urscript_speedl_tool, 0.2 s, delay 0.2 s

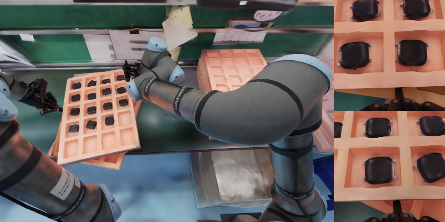R -158 664 523, -42 90 -10, -22 1 97, 0. L -513 677 442, 43 90 10, 23 0 -97, 0. Camera 768, 1 84 54, 100 -2 0

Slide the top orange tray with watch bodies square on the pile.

speedl(in_tool([0.023, 0.012, 0.010, -0.09, 0.00, 0.20]), a=5) # right
rq_move(255) # right
speedl(in_tool([-0.021, -0.087, -0.006, -0.10, 0.02, 0.18]), a=5) # left
rq_move(254) # left
